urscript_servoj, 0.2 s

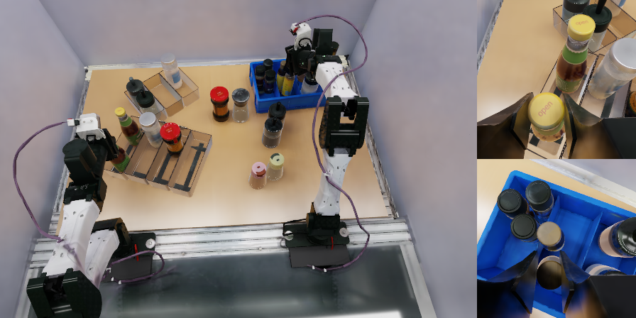R joints -4 122 104 -19 -27 -17, 576 -276 159, 73 40 -55, 46 -89 -3, 26. L joints 6 40 21 3 1 0, 294 335 175, 96 9 -27, 9 -100 0, 33. Camera -200 -49 955, 46 -2 -89, -6 -100 0
servoj([-0.0721, 2.1269, 1.8080, -0.3392, -0.4654, -0.3002]) # right
rq_move(179) # right
servoj([0.1088, 0.6942, 0.3747, 0.0596, 0.0113, -0.0002]) # left
rq_move(157) # left

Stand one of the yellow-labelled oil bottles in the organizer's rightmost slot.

servoj([-0.0730, 2.1062, 2.0117, -0.5005, -0.4679, -0.2973]) # right
rq_move(227) # right
servoj([0.1134, 0.7125, 0.3783, -0.0210, 0.0155, 0.0014]) # left
rq_move(98) # left
